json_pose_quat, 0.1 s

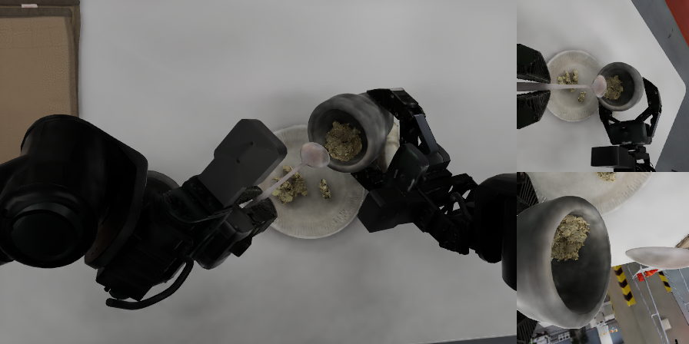R 569 -260 76, 83 43 -37, 48 -18 86, 89. L 399 -97 178, 42 -49 -76, -76 -65 1, 9. Camera 148 4 915, 36 -13 -92, -5 -99 12
{"right": {"position": [0.569, -0.260, 0.076], "rotation": [0.194, 0.558, 0.610, 0.528], "gripper": 0.089}, "left": {"position": [0.399, -0.097, 0.178], "rotation": [0.146, 0.854, -0.389, 0.312], "gripper": 0.009}}

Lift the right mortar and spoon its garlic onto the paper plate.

{"right": {"position": [0.570, -0.259, 0.078], "rotation": [0.194, 0.557, 0.609, 0.530], "gripper": 0.047}, "left": {"rotation": [0.145, 0.855, -0.389, 0.312], "gripper": 0.000}}
